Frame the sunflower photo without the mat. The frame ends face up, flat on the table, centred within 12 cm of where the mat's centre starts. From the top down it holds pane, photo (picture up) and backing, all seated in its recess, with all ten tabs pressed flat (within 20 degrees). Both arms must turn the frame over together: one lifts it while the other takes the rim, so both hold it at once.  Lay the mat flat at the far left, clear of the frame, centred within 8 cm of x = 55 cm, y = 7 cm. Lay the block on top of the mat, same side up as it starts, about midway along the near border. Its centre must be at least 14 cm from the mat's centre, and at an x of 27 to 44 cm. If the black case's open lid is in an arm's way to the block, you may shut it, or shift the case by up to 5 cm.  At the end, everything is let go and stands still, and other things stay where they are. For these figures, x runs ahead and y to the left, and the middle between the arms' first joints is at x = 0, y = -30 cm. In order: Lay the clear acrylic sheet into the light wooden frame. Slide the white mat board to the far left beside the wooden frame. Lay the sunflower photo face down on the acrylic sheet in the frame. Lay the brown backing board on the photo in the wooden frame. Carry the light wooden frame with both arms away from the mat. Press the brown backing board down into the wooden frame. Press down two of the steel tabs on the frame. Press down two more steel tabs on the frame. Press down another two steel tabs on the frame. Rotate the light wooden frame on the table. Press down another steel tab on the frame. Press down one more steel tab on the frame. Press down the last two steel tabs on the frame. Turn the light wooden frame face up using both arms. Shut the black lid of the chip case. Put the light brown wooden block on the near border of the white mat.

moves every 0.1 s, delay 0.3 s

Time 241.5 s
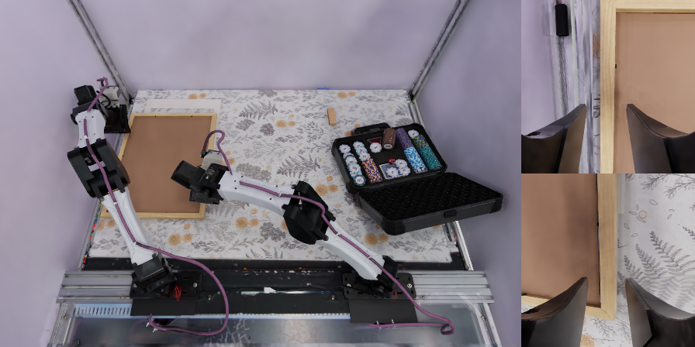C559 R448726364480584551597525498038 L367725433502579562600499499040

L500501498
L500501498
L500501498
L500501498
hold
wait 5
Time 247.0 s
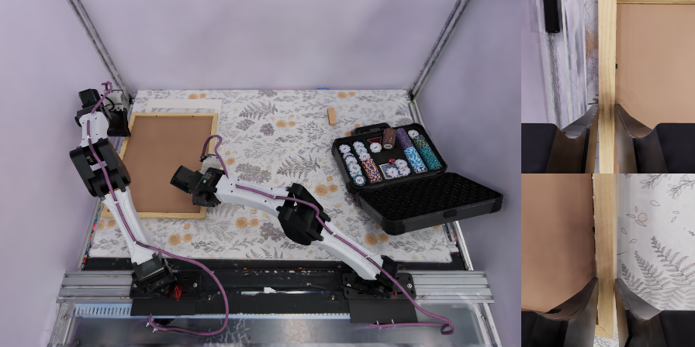C559 R449731364484585551598521497017 L369730433504581559600497498016

R493467503502500506490 L491457504507498503490
R492471504503500506490 L490460505507498503490
R492475504503500506490 L490464506507499503490
R491477504503500506490 L490464507508499504490
R491478505503500506490 L490465507508499504490
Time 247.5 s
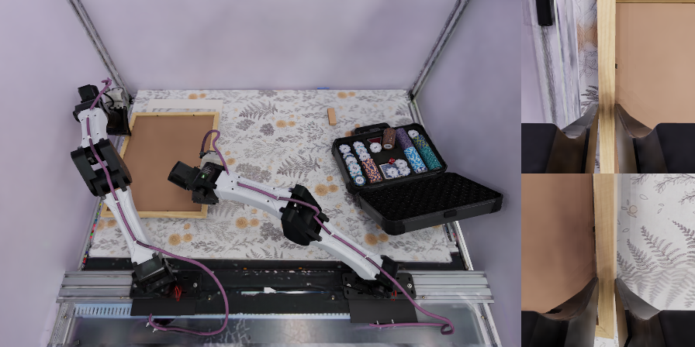C559 R450725363486586549598518497017 L370728432505583555600495498016

R491478505503500507490 L490466507508499504490
R491479505503500507490 L490466507509498503490
R492479505503500507490 L490467507509499503490
R492480504503500506490 L491468507508499503490
R492480504503500506490 L493469508508499503490
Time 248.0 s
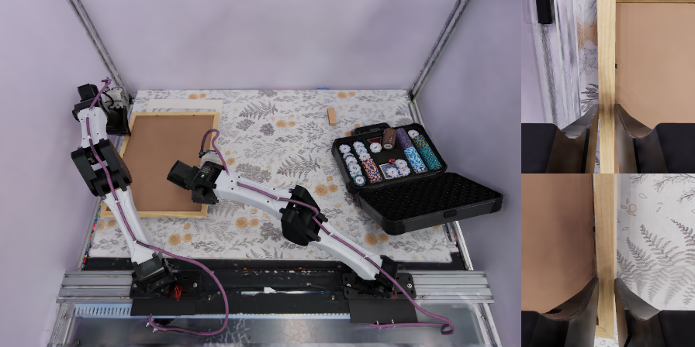C559 R450725363486586549598518497017 L370727431505583555600495498016

R492480504503500506490 L494470507508499503490
R494482503502500505490 L495474506507499503490
R495483502501500505490 L495482504505499502490
R497487501501500503490 L496493503503499501490
R498492500 L497505502
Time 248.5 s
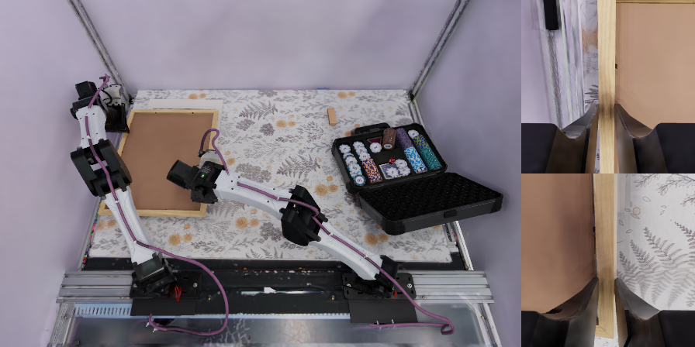C559 R449724364484585551598520497017 L369721433503581559600498497016

R499496500 L497512501
R499497500 L497513501
L497513501
L497513501
L497513501
